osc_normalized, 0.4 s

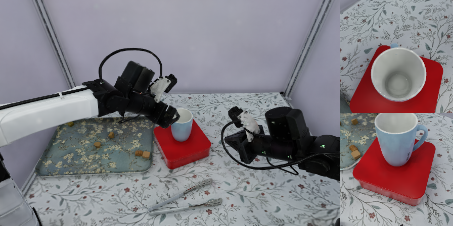R 252 -140 198, 61 62 -50, 71 -70 0, 0. L 344 49 238, 54 -55 -64, -72 -70 -1, 91. Camera -160 14 667, 75 4 -66, 3 -100 -3

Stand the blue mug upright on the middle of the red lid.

[0.000, 0.000, 0.000, 0.000, 0.000, 0.000, 1.00, 0.002, -0.006, -0.004, 0.000, 0.000, 0.000, -1.00]
